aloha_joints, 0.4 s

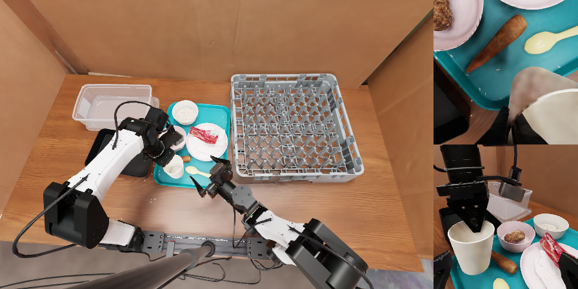R joints 47 79 11 62 -3 0, 241 19 182, 64 76 -9, 77 -64 0, 93. L joints -14 93 71 -66 7 18, 280 160 133, 0 -14 -99, -55 -83 11, 5. Camera 35 -36 872, 40 2 -92, 6 -100 1
[-0.242, 1.620, 1.232, -1.144, 0.125, 0.320, 0.06, 0.816, 1.374, 0.187, 1.074, -0.051, 0.008, 1.00]

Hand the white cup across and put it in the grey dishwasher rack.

[-0.291, 1.780, 1.638, -1.387, 0.268, 0.254, 0.00, 0.816, 1.374, 0.187, 1.074, -0.051, 0.008, 1.00]
